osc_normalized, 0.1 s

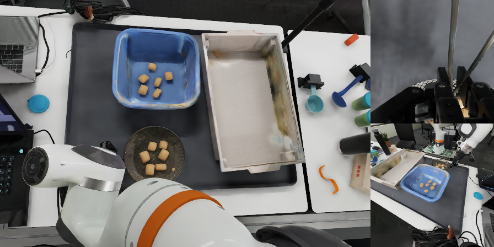R 361 279 50, 7 -34 -94, 98 20 0, 14. Camera 299 200 855, 23 -16 -96, -3 -99 16

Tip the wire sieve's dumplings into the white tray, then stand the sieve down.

[-0.011, -0.009, 0.141, 0.047, 0.022, 0.037, 1.00]
